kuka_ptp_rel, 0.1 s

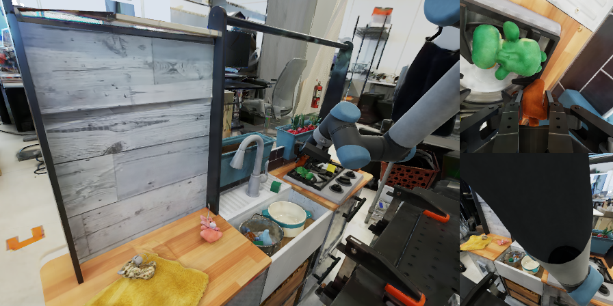R joints -213 -25 87 -185 -86 212, 743 -307 62, 49 -24 -84, 81 48 34, 26. Camera 327 458 429, 68 -61 -40, -64 -77 9

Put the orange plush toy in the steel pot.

PTP_REL {A1 0.03, A2 -0.02, A3 -0.06, A4 0.18, A5 -0.07, A6 0.00}
GRIP(0.1)
